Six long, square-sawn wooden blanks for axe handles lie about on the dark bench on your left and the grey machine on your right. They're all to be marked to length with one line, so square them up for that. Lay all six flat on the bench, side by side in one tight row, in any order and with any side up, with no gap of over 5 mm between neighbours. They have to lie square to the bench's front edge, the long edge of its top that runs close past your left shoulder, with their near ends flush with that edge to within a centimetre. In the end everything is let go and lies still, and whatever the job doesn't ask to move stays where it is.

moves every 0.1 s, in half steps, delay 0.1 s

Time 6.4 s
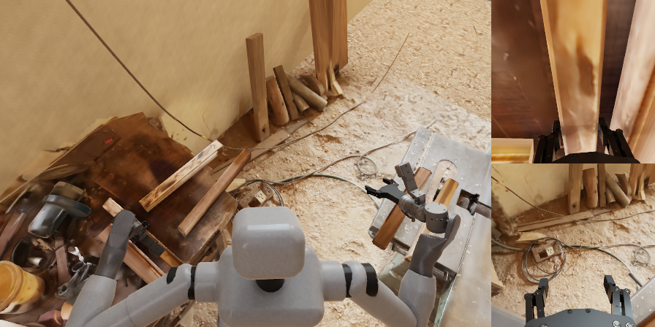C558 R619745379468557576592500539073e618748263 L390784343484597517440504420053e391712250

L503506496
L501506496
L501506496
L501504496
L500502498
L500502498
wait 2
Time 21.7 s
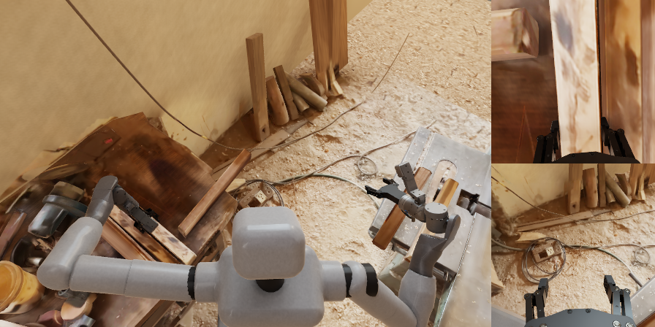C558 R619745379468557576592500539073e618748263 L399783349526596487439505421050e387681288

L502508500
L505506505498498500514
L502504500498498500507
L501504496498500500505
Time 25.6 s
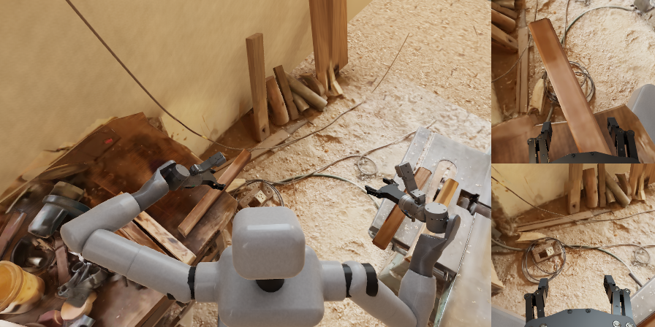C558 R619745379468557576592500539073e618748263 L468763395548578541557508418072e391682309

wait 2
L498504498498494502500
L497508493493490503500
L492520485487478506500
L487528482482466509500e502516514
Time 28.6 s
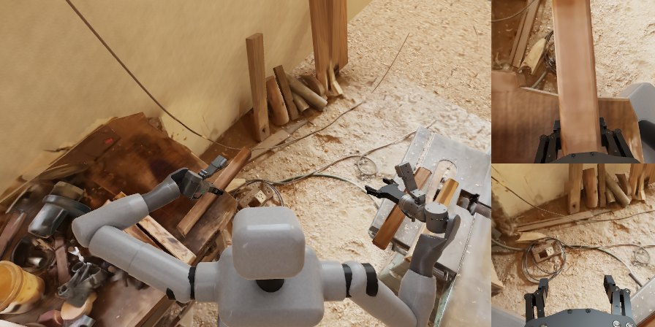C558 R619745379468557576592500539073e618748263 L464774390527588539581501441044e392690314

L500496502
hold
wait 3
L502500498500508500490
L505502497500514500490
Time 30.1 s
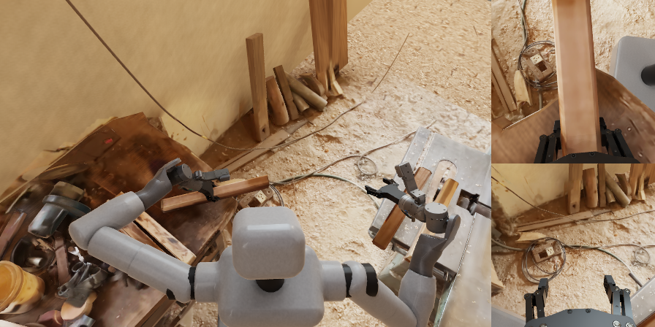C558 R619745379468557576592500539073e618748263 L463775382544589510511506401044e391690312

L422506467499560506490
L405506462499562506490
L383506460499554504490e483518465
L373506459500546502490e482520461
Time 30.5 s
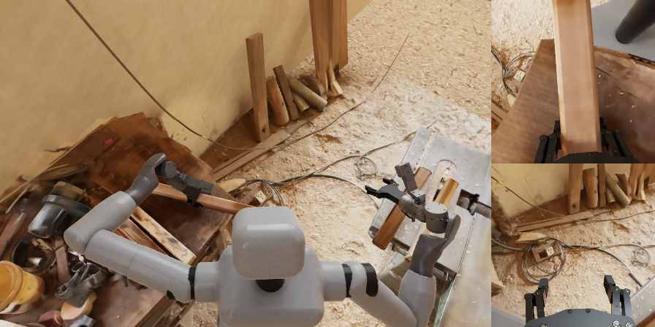C558 R619745379468557576592500539073e618748263 L444776373540591490464505407044e389690308

L369504460498536502490
L367502460497530504490
L380502468500520502490
L389500472500514502490
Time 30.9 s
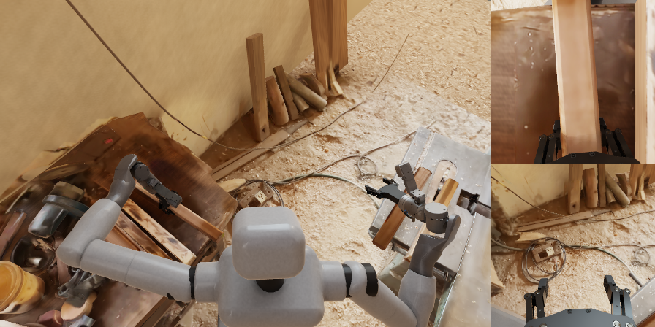C558 R619745379468557576592500539073e618748263 L418777365535591480442505419044e387690302

L424514481498508502490
L453528490498504502490
L474528486e507486509
L478522476e502484498
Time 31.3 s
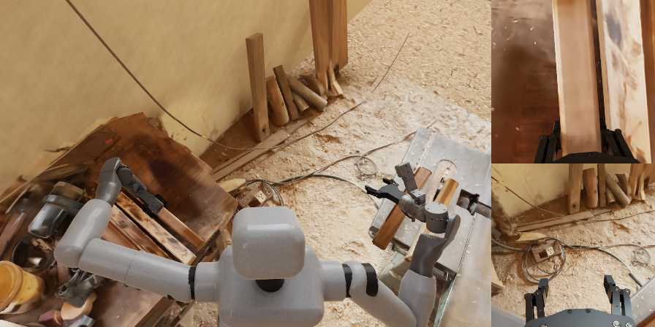C558 R619745379468557576592500539073e618748263 L407781362535591478438505422044e387687302

L480508474
L482504475
L493508491
L503512505e514474527
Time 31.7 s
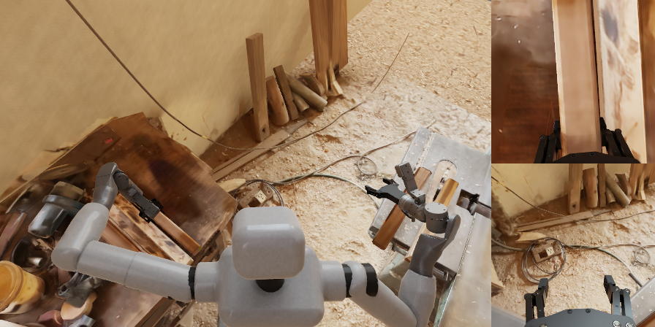C558 R619745379468557576592500539073e618748263 L404782359534591478438505421044e387686301

L503510505498500502514e514474525
L499506496498498502507
L497506493498498502505
L497504493
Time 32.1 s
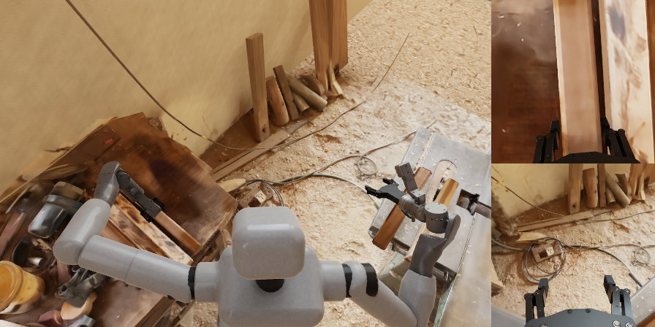C558 R619745379468557576592500539073e618748263 L405782361534592479438505421051e389684303

L497504493
L497506493
L499504496
L499502496
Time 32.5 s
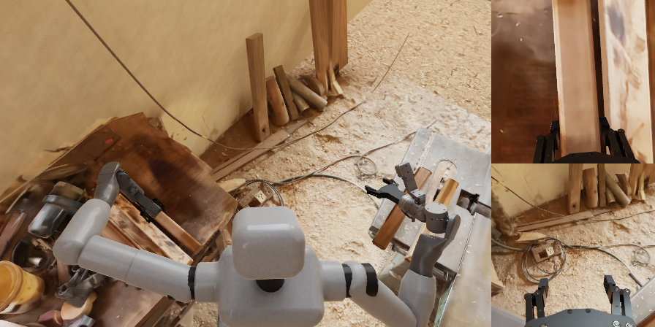C558 R619745379468557576592500539073e618748263 L405782360534592478438504421051e388684303

hold
hold
hold
R508504499500506500500 L500486498
R518510499498512500500 L498470498
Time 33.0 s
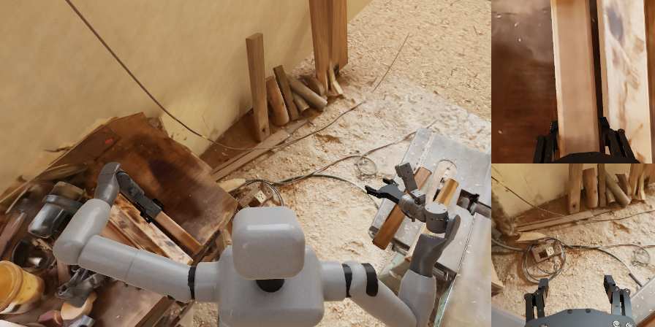C558 R620746379469557576593500537073e618748263 L405782360534592478438503421051e389683303

R539522498496526501500 L502450511504502503500
R557530499494536501500e484510485 L506436523505506507500e514456500
R573538498493548503500e475520494 L512444528507506507500e521450509
R584550494489556502500 L506460523507506507500
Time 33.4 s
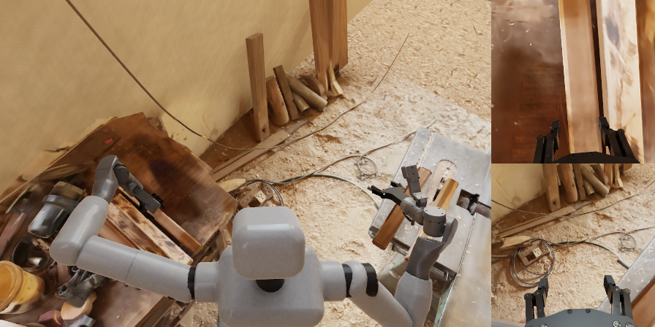C558 R632752378490560579599502511073e615750261 L406771363530593480436503423050e390679302

R584552496489558502500 L505480509
R590558493488560502500 L503492505
R607568489484570501500e513488504
R620578485481580503500e503512533
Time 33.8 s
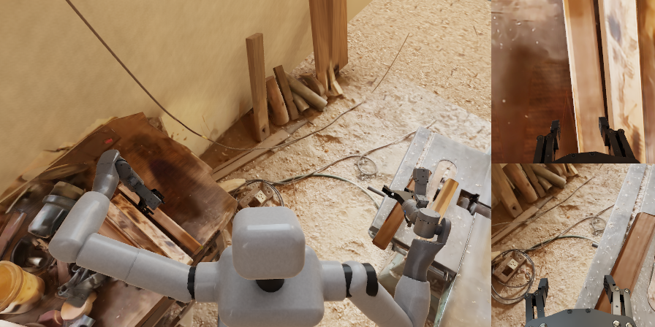C558 R647759378516563576597503477073e614750261 L407769364528594480435503424050e391675302

R614576484483576505500 Le507488507
R608572485483572505500e484540572 Le507488507
R575556490487554506500e493526558
R543534497493534503500e502508535
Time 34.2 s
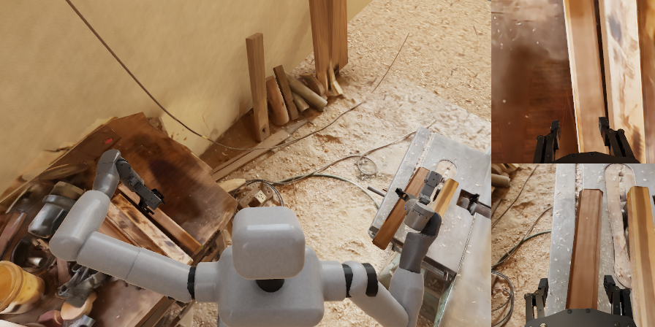C558 R665770376543569558580501440073e614753267 L407769364528594480435503424050e392674303

R513512504498510502500
R502502502
hold
hold
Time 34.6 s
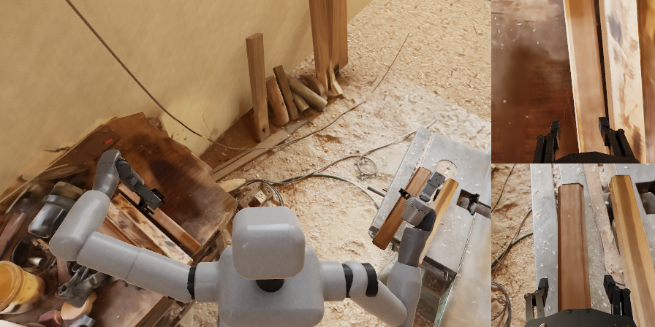C558 R666771376545570555577501436073e614754270 L407769364528594480435504424050e392674303

hold
hold
R498510498505502497500
R497520495507502493500
R486552486514500488500e488482423
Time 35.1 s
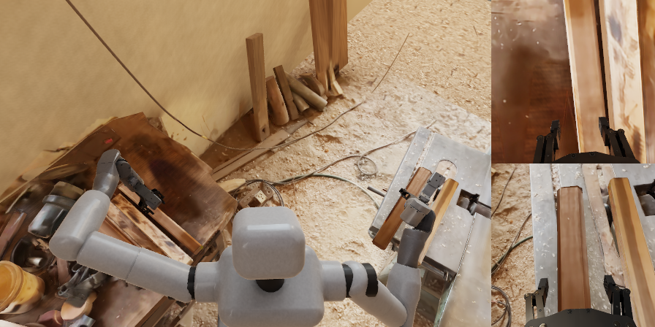C558 R667772376547567557576501436073e613753266 L407769364528594480435504424050e392674303

R483570481521500483500e474482409
R484588477508500487500
R488582486503500494500
R497556495
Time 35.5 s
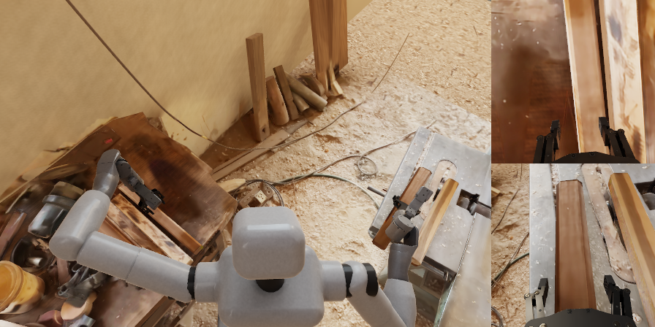C558 R665785375554555564576501435073e609752255 L407769364528594480435504424050e392674303

R499542496
R502518500500500500460
R500506500500500500460
R500504498500500500460
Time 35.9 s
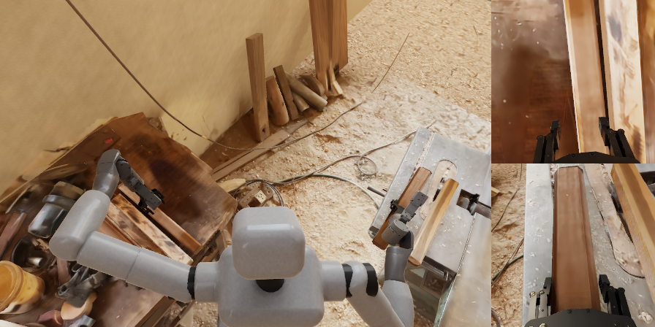C558 R665790374554555564576501435054e609752255 L407769364528594480435504424050e392674303

R500504498500500500460
R500504498500500500460
R498504498500500500460
R498496498
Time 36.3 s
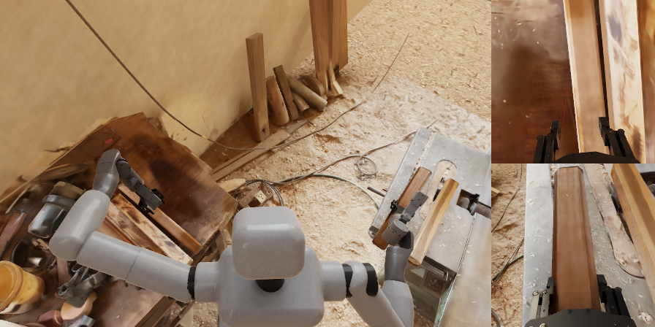C558 R665790374554555564576501435054e609752254 L407769364528594480435504424050e392674303

R500488498
R500470498
R502452500
R503448507
R503456509
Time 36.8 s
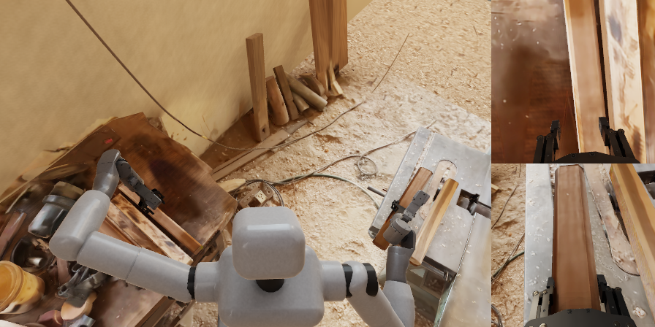C558 R664786373553557563576501435054e609752254 L407769364528594480435504424050e392674303

R503470507
R503476507
R503480507
R503482507
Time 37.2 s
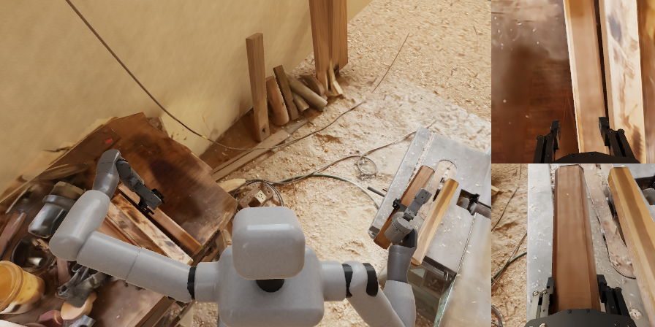C558 R664784373553557563576501435054e609752254 L407769364528594480435504424050e392674303

R503484507
R503482507
R501486504
R502492502
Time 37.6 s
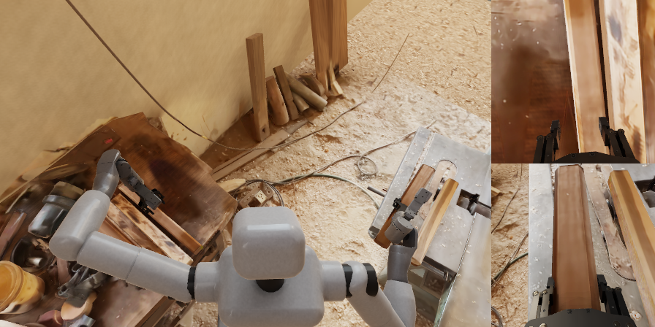C558 R665783374553556564576501435054e609752254 L407769364528594480435504424050e392674303

hold
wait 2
R491492507500498500490
R479488515498496500490
R452476533498488500490
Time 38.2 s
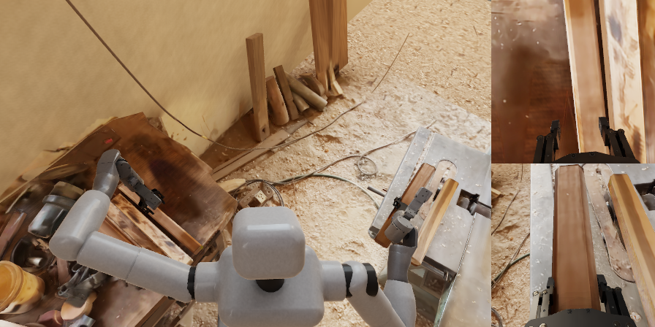C558 R663781375553555564577500436054e610752256 L407769364528594480435504424050e392674303

R430468545498482500490
R403454557498476500490
R388446565496472499490
R377442569498468500490
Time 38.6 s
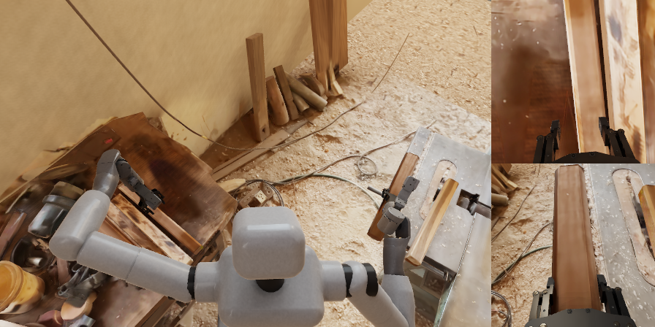C558 R646773385543558570586498449054e612753262 L407769364528594480435504424050e392674303

R376442567498470498490
R372446562498470498490
R368444561500468500490
R367448555500470500490e525488581
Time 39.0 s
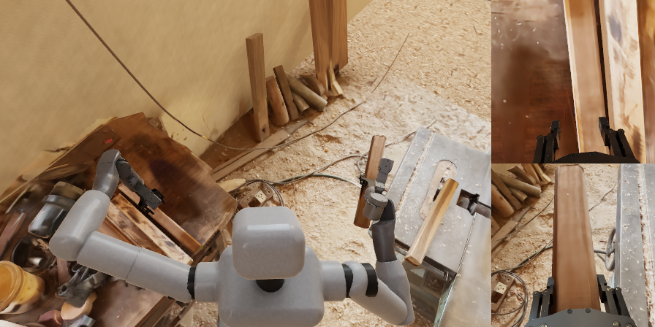C558 R620762398527559576595497468054e615754276 L407769364528594480435504424050e392674303

R366450553500470500490e528478586
R363454544498470498490
R360456540500470498490
R353460533502470500490e500482589
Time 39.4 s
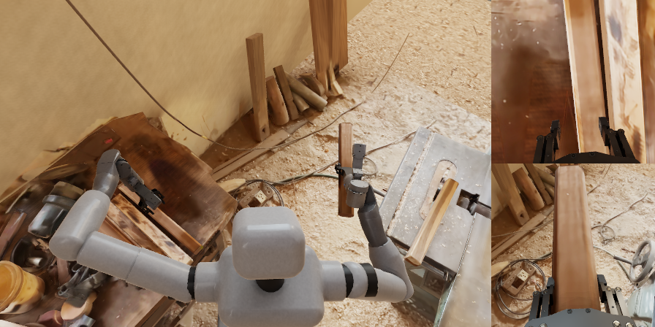C558 R593753407512559580599496488054e617752293 L407769364528594480435504424050e392674303

R352466526500470500490e500474587
R356472515500472498490
R352478510502472500490
R346488499502472500490e474484573
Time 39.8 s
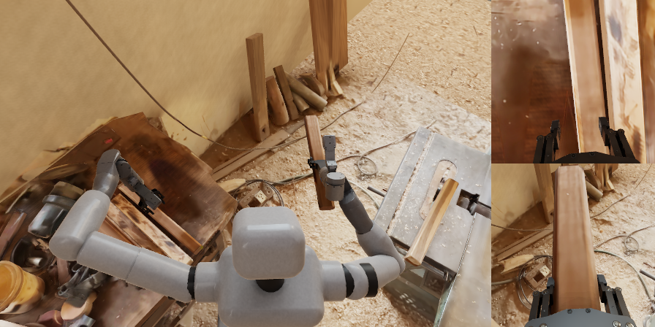C558 R563748410496559581600496508054e614749310 L407769364528594480435504424050e392674303

R348494489502474500490e498456577
R353500480502474498490
R356504474502476498490
R353512472502476500490e459478564
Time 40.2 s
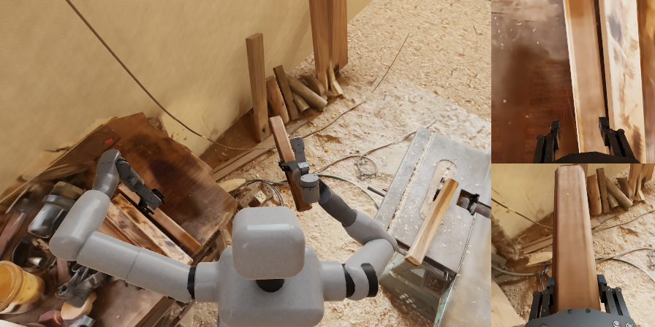C558 R532748406481558579597498524054e608746323 L407769364528594480435504424050e392674303

R357514472504474499490
R350520473502474500490
R350526473500474500490
R352528476502474500490
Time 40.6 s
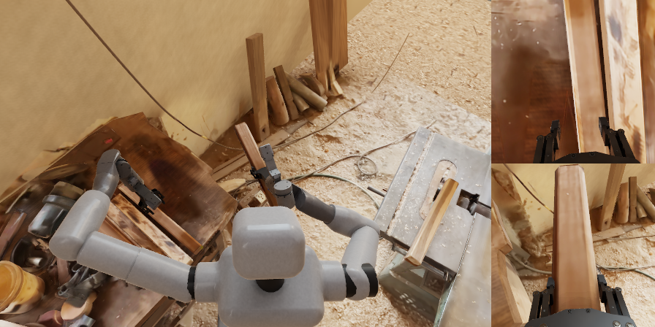C558 R503751402467556576591498541054e595745333 L407769364528594480435504424050e392674303

R356532478502474500490
R355538480502472500490
R357542485502472500490
R360548487502470498490e420498515
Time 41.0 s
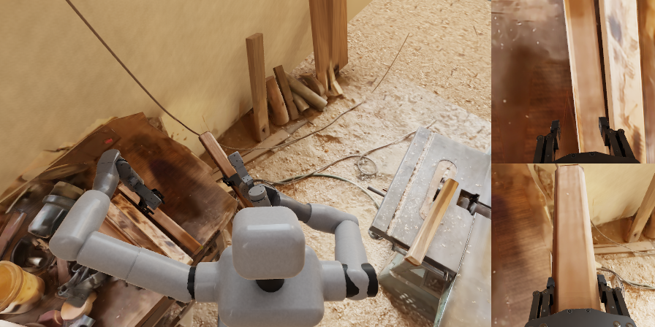C558 R473758398452554569581498558054e579746338 L407769364528594480435504424050e392674303

R362550489502470498490e420492515
R367558492500472498490
R373556497503472496490
R405554501503478496490
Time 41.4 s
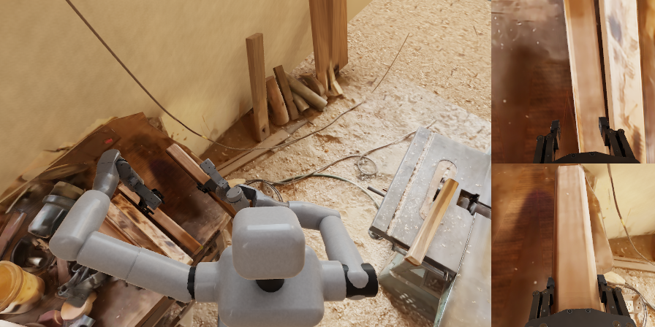C558 R445769397438553558567497574053e565744341 L407769364528594480435504424050e392674303

R429550502502484498490
R463544504500492498490
R486536500
R496520499
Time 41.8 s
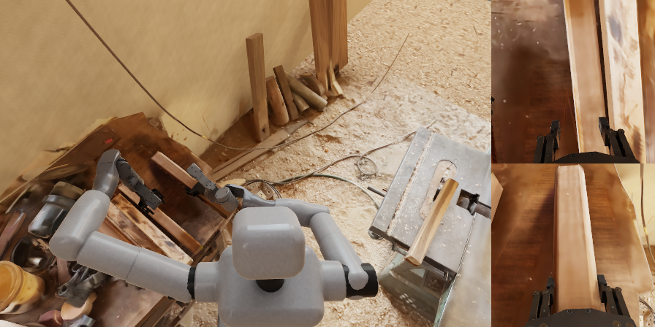C558 R437777398434553554562496579053e558741343 L407769364528594480435504424050e392674303

R495510495
R493502495
R495502495
R497502495
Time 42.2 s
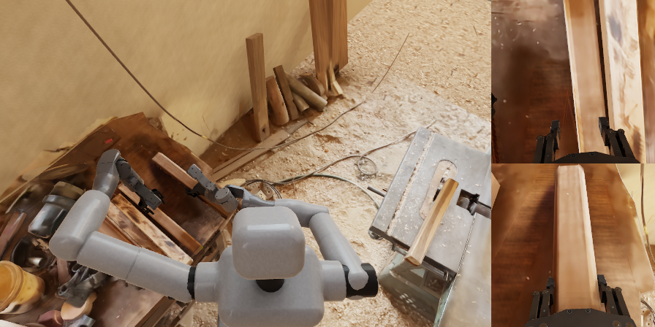C558 R437778398434553554561496579053e558741342 L407769364528594480435504424050e392674303

R497502495
R497502495
R496500497
hold
hold
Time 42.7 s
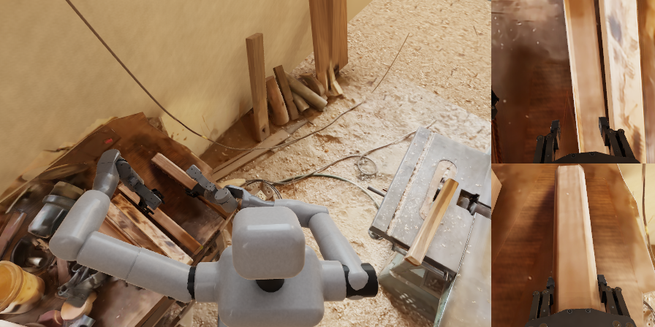C558 R436778397434553554561496579053e557741342 L407769364528594480435504424050e392674303

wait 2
R500508502
R500516502
R498520502
R498520502
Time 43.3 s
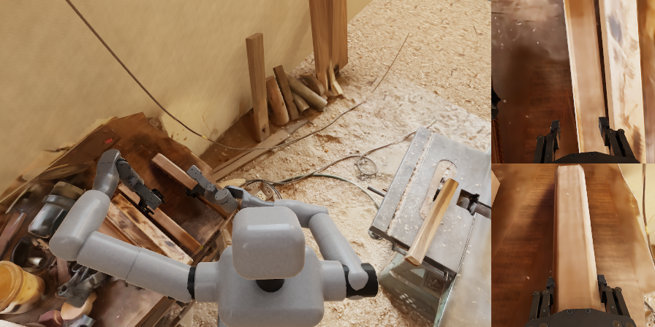C558 R436780398434553554561496579053e557742342 L407769364528594480435504424050e392674303

R498512500500500500514
R500504500500500500514
R500502498500500500512
R502506498
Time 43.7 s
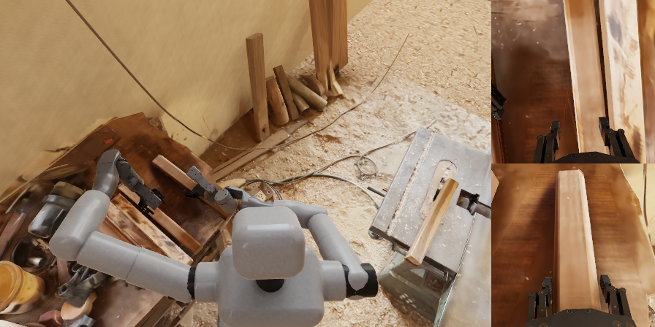C558 R435781398434552554561496579066e556742342 L407769364528594480435504424050e392674303

R502506498
R502508498
R502506498
R502506498
R502506498
R502504498
hold
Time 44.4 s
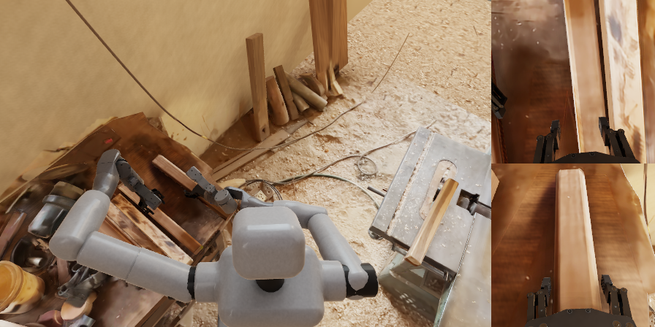C558 R435781397434552554561496579066e557742342 L407769364528594480435504424050e392674303

hold
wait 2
R502488498
R503474494
R511446492
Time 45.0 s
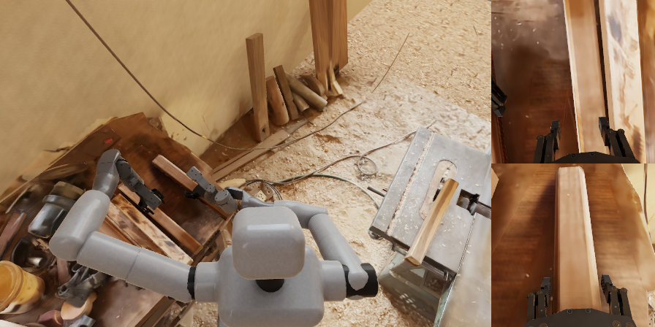C558 R436780397435553554561496579066e558742342 L407769364528594480435504424050e392674303

R520426491
R549440500502496500507
R574464506502494500507
R613486517503496496500 L504500513502502502460
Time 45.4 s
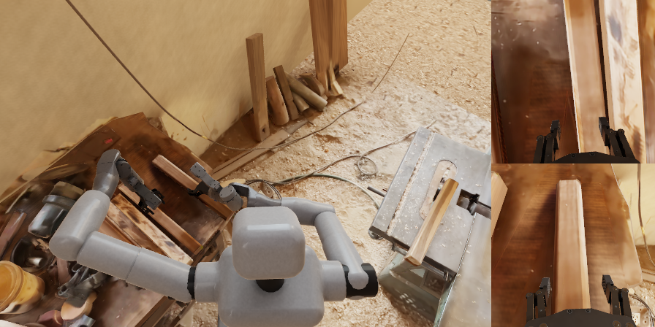C558 R446770396434554552560495580072e569740343 L407769364528594480435504424050e393673304

R631490516503496496500 L510500526505504505460
R643492519 L525502557514508514463
R645492518503498496500e626488462 L540504579521514520482
R645492516501500496500e619484453 L565504598530518525500e514506537
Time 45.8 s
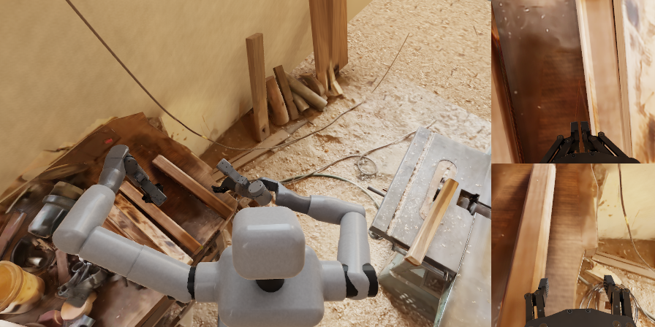C558 R474769399434555551557493582072e593737340 L411769376518598489431505428000e395673308

R646496514 L577508608536518528500e506526537
R644496512499504496500 L600508606540518525500
R646494514499506494500 L606510596540516525500
R644492512499508496500e587466427 L603510576537516520500
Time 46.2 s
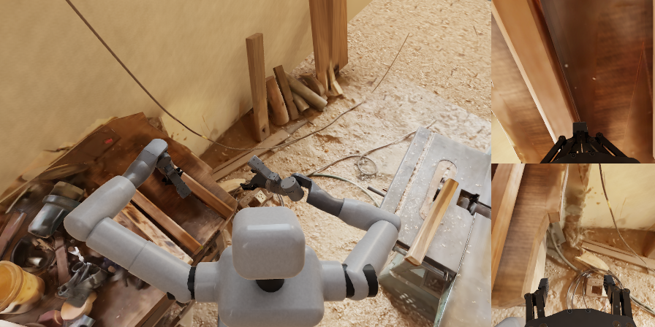C558 R504770400436558550558493581072e616730328 L426769399495598518422508438000e397678317

R648492512499512496500e578464420 L595512562534512516500
R647498506495514495500 L569512538521508509500
R645496506495516495500 L550512516512506504500
R647496504495518495500 L521508508506502503500
